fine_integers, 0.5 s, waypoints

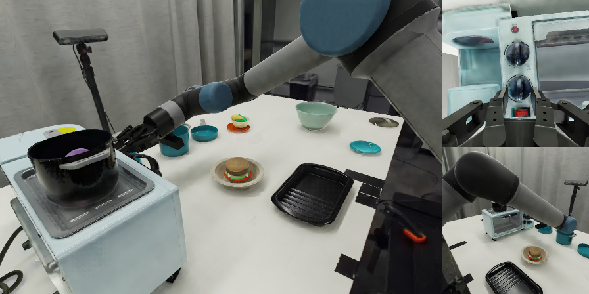R 804 177 152, 16 96 -24, -98 18 7, 32. Camera 286 491 442, 49 -74 -46, -84 -55 -3
80353,17727,15239,-12022,15256,10219,3218

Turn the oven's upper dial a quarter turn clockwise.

80374,18293,15123,-12040,15244,10251,3216
